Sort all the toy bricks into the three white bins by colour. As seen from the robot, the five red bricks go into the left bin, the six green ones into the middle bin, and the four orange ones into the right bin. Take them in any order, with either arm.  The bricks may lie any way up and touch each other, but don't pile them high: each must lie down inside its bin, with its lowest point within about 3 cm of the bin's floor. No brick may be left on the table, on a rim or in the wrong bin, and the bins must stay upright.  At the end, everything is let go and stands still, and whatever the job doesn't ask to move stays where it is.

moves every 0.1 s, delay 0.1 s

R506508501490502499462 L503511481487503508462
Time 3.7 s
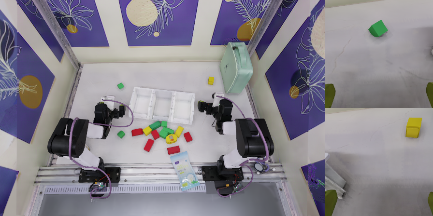C560 R566719389482545587598515513093 L429720387506543590599506490093

R512515502479505498462 L507522463475506515462
R519509515466509496479 L516511440465515525479
R526498527458513494500 L522498427460523531500
R528480541457516491500 L524483429461530532500
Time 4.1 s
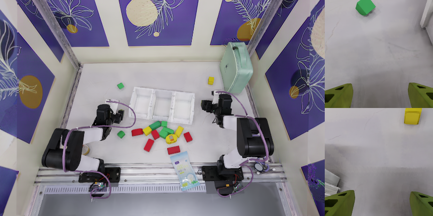C560 R568720394485560578599516507055 L434723377508560579597515479055

R527478540455517490500 L524478432461534531500
R524484541461517490500 L523484430458539529500
R523487543468516491500 L521488429457541526500
R517512535477513492500 L521487430460542521500
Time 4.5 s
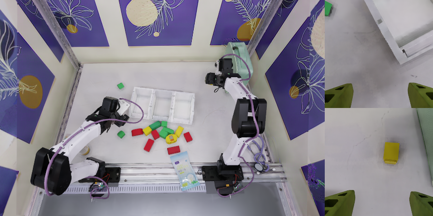C560 R575704420500579561599508489055 L445711364512582556577528443055

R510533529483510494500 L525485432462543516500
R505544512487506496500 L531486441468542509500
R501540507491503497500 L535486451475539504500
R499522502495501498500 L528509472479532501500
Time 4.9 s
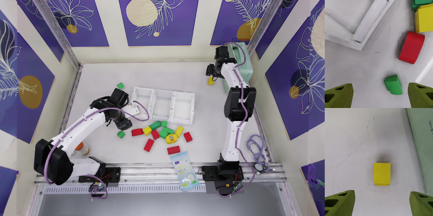C560 R579711432508587549598502480055 L454705351514596525544517412055

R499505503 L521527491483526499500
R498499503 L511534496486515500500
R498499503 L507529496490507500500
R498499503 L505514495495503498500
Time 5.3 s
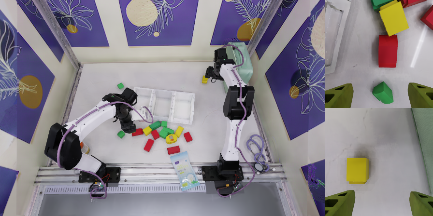C560 R579715432508588547598501480055 L460713348514599505523502403055

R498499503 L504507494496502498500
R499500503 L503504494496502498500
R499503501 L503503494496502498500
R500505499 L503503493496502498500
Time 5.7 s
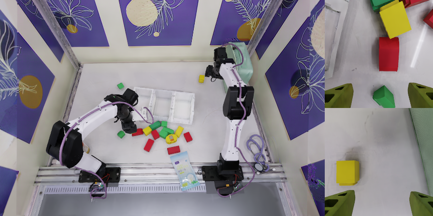C560 R579713433509587548598501480055 L460715348514599505522502402055

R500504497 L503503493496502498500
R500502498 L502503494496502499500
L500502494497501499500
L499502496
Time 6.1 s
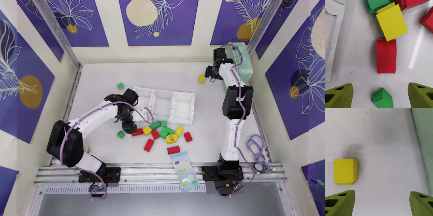C560 R579715432510588547598500480055 L461715348516599503521500402055

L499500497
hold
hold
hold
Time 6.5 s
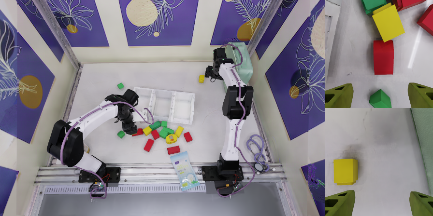C560 R579715432510588547598500480055 L462716347517599502520498402055

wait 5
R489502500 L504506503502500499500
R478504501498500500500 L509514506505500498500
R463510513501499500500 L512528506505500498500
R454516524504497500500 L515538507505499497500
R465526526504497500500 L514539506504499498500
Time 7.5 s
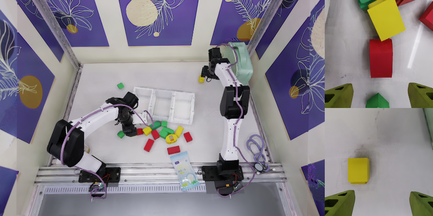C560 R573715433509588547598500481055 L461720346516599501520498402055

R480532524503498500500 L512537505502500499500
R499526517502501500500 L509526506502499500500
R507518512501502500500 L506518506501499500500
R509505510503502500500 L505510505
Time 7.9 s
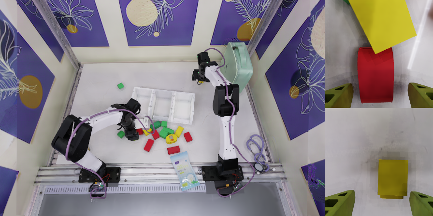C560 R561728437507589545599499486055 L462732344516599500520497402055

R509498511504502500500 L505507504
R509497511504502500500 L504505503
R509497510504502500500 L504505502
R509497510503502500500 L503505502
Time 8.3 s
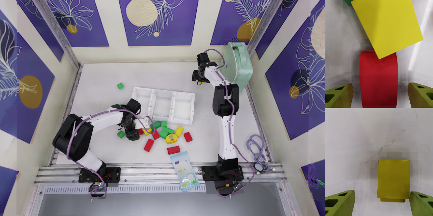C560 R561729437507589544599499486055 L462733345517599501520498402055

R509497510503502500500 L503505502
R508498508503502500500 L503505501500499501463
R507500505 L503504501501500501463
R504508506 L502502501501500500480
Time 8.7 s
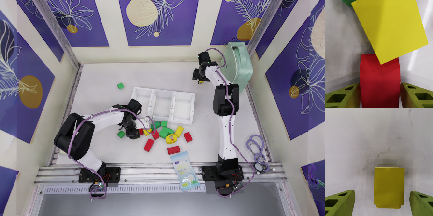C560 R563727439507588547599500485055 L463734345517599501521497402034

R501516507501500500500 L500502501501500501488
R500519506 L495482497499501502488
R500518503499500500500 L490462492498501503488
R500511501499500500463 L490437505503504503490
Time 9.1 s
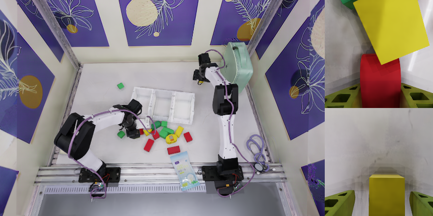C560 R563732441508588548599500484055 L463734345516599500521497402031

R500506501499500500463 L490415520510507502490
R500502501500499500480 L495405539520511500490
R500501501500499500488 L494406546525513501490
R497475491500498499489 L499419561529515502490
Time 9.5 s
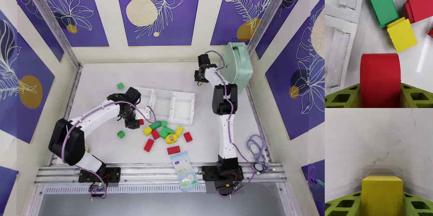C560 R563734442508588547599500484030 L465715352519598509517506402031

R495449482499496498489 L505428575533516502490
R489439463495485492490 L508451589536514502490
R485428446492475486490 L510474598537512502490
R478417437492463481490 L509511585531509504490
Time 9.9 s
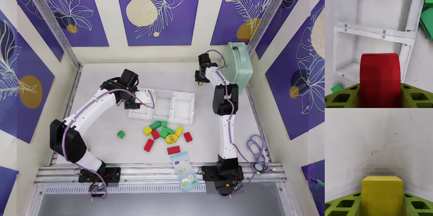C560 R564732439508589544599498485030 L469694372525591534504534406031

R471418431491455477490 L508533572527507504490
R467427430491450476490 L503538544517505504490
R469437428490449475490 L498535525509502504490
R472447427490449475490 L497510519508501502490
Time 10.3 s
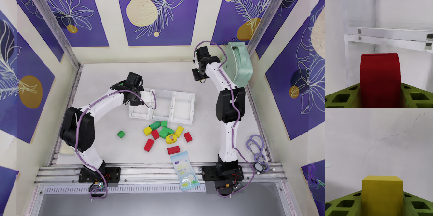C560 R555706423508589544594478526030 L472710389525586545494548413031

R473453427491450475490 L497493519509500501490
R471466422492450475490 L496487517509499501490
R469476419493451476490 L495489515507499501490
R465489423495454479490 L495490513507499501490
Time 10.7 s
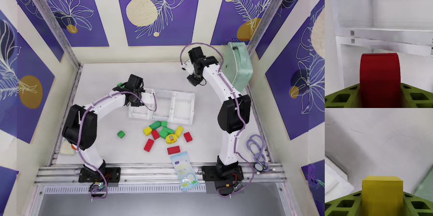C560 R545694406507590543566463566030 L472713390525585547493550414031

R462496432498457482490 L495490512506499501490
R469517453497464485490 L495491511505499501490
R477535472496471488490 L496493508504499501490
R491535489496481491490 L498494505
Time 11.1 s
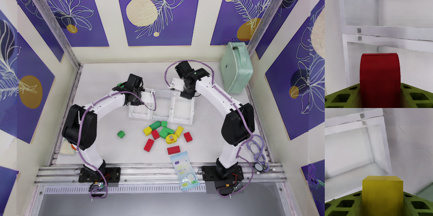C560 R533697388505592540528460588030 L472712392524583550493553415031

R500530495496488494490 L500495503
R501518497497492496490 L501496502
R501512494497494497490 L501496501
R501507492497495498490 L501496501
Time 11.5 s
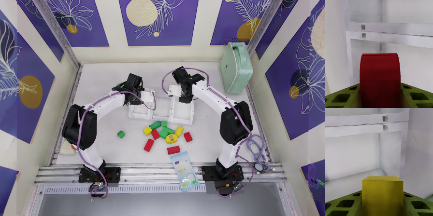C560 R531705388506592538516461591030 L471711393523583551492554416031

R502506491497496498490 L501496501
R502506490497497498490 L501496501
R502506490497497498490 L501496501
R502505491497497498490 L501496501
